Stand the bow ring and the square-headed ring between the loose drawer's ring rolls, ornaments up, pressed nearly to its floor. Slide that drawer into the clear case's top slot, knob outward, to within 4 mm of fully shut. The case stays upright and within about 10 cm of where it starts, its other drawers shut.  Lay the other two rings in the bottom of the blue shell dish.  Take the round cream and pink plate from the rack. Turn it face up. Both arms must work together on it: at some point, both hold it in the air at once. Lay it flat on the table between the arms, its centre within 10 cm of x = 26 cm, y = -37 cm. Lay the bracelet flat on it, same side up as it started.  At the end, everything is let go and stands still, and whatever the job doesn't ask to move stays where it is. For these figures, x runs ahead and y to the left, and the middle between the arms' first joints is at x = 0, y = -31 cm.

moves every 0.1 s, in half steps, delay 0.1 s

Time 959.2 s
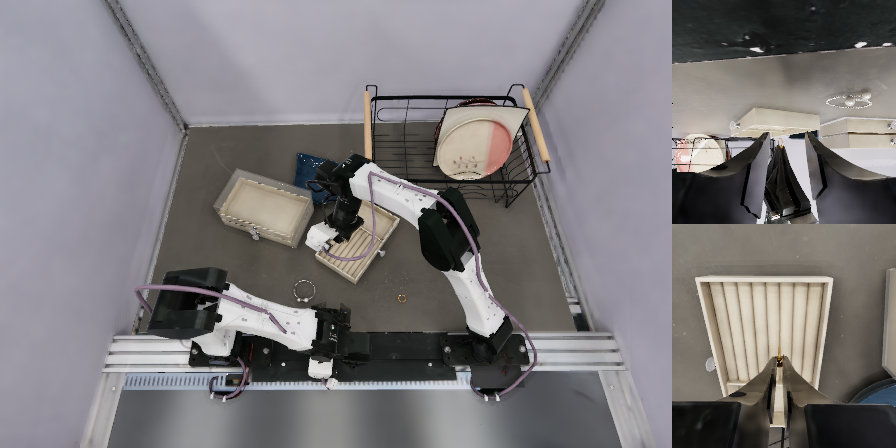C561 R496720358477592467420501560007 L490723314504590544401499510037

R512518510506496497494
R512516508506496497494
R514514506504498496494
R514512506504498496494
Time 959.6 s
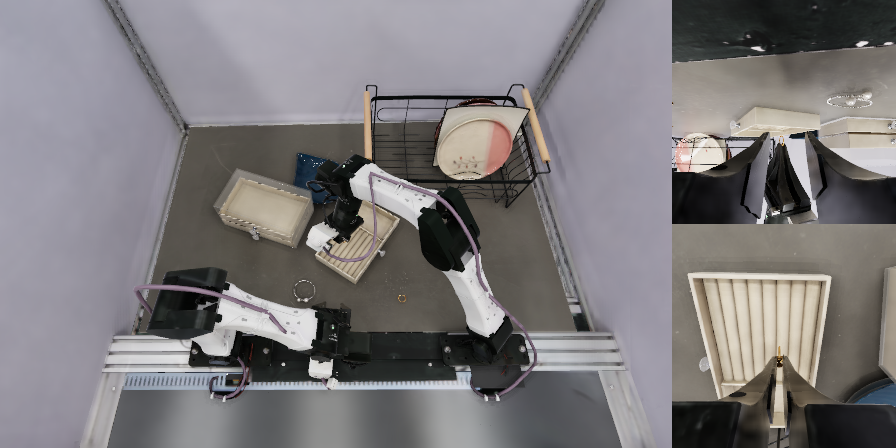C561 R496721359476592468419500559007 L490723314504590544401499510037

R512510508
R512510508
R511508506
R507504505
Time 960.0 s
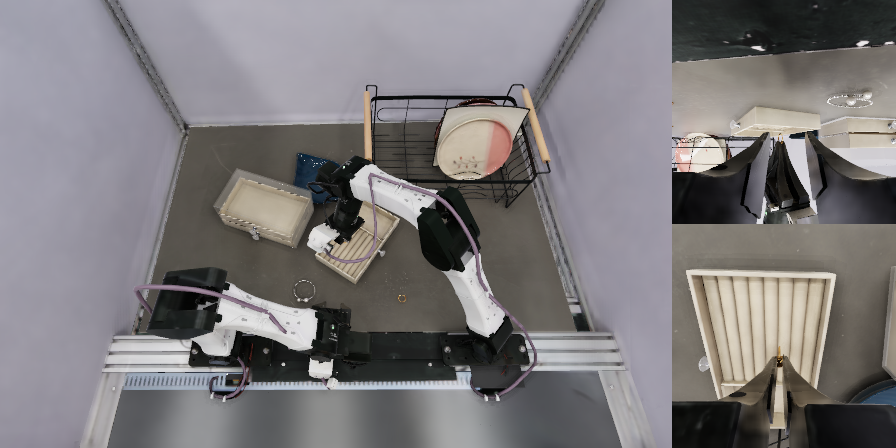C561 R497722359478592469419500559007 L490723314504590544401499510037

R503498503
R501496501
R500496500
R500496497
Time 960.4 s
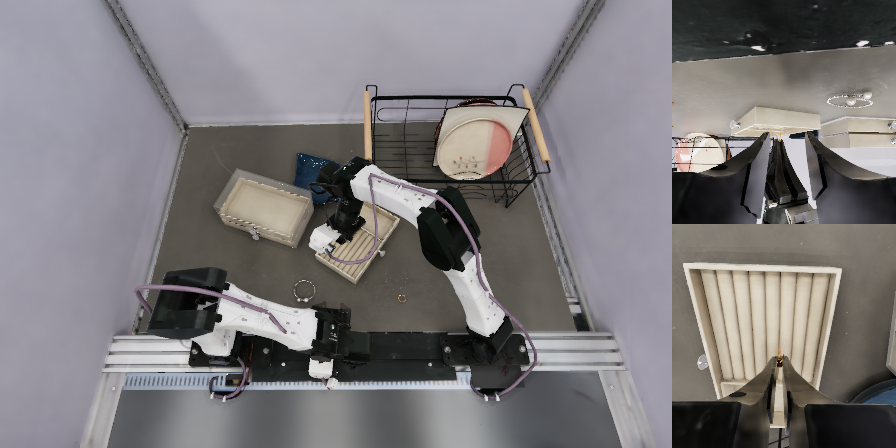C561 R498723360479593470419500558007 L490723314504590544401499510037

R499494499
R499494499
R499492499
R497492500
R497494500
R499494501
R499494501
R497494500
R497494500
R499496501
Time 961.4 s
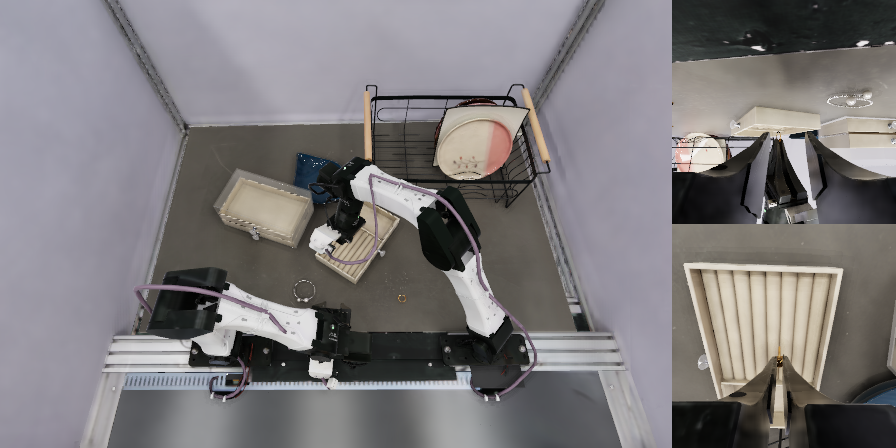C561 R498723360479593470419500558007 L490723314504590544401499510037

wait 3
R499502499
R500506500
R500510500
R501516499
R502522496
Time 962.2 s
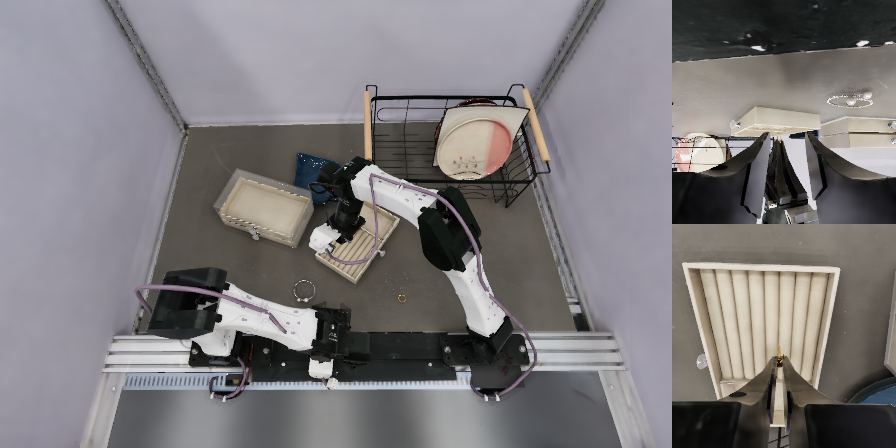C561 R498722360478593470419499558007 L490723314504590544401499510037

R504524496
R503522497
R501520499
R501520499
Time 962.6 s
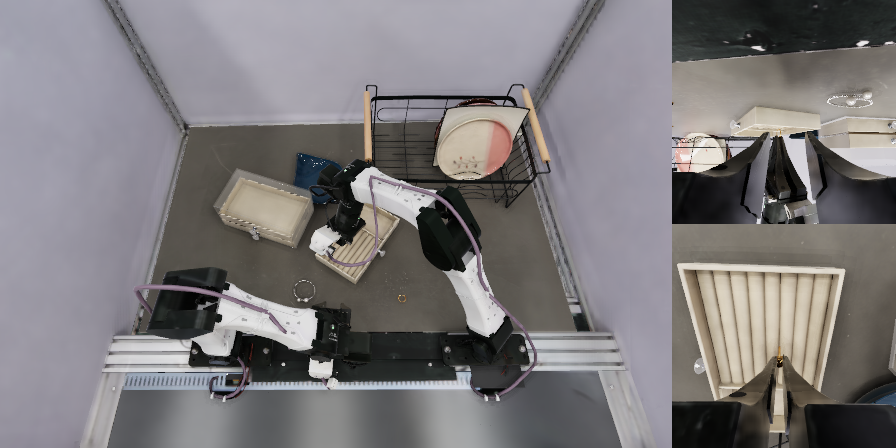C561 R498725360478593470419499558007 L490723314504590544401499510037

R503522497
R504528496
R506530495
R504526496
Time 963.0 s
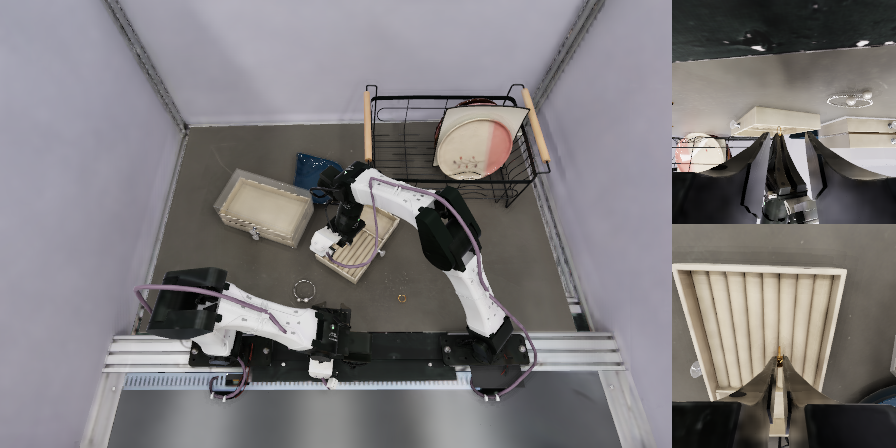C561 R498726360478593471419499558007 L490723314504590544401499510037

R503526497
R503528497
R503528497
R504528499
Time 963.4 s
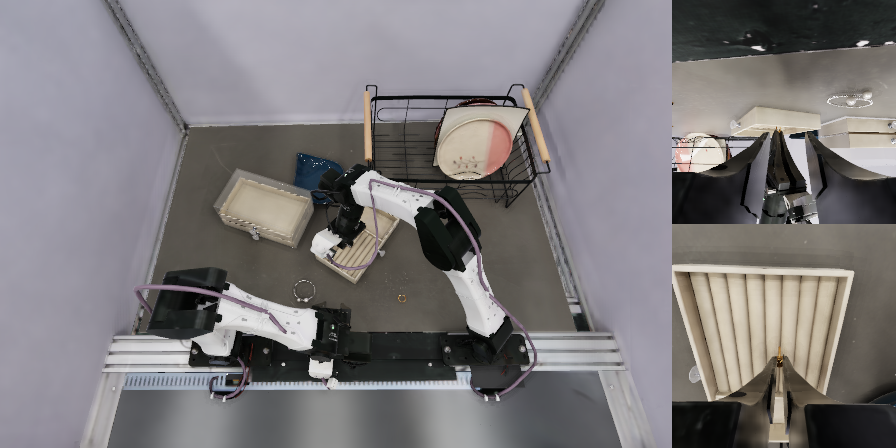C561 R498728360478593471419499558007 L490723314504590544401499510037

R504526499
R504524499
R503522497
R503522497
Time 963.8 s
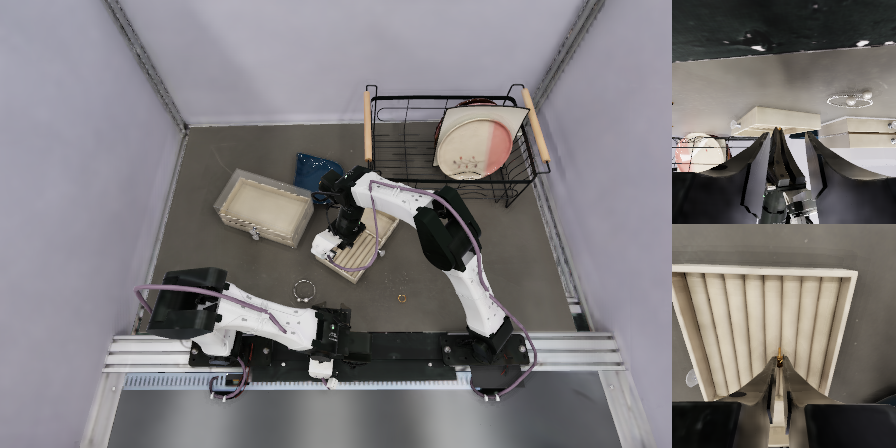C561 R498729360477593471419498558007 L490723314504590544401499510037

R503522497
R503522497
R503522497
R503520497
R503520497
R503516497 L503500500499498499500
R501512499 L504498502497496497500
R501506499 L511496503493488495500
R500502500 L517496503488482492500
R500504500497500497514 L524494505482472489500
